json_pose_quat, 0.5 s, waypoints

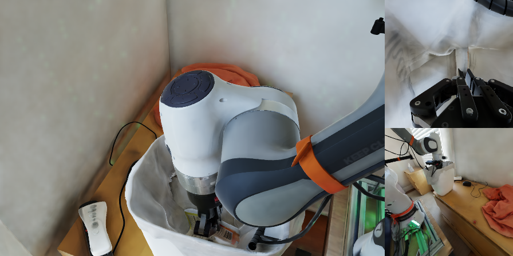R 371 148 170, -14 -6 -99, -11 99 -5, 11. Camera 289 441 744, 29 -64 -71, -91 -41 0
{"arm": {"position": [0.371, 0.148, 0.170], "rotation": [0.073, 0.052, -0.996, 0.027], "gripper": 0.011}}

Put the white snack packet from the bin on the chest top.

{"arm": {"position": [0.363, 0.122, 0.404], "rotation": [0.067, 0.052, -0.996, 0.020], "gripper": 0.000}}
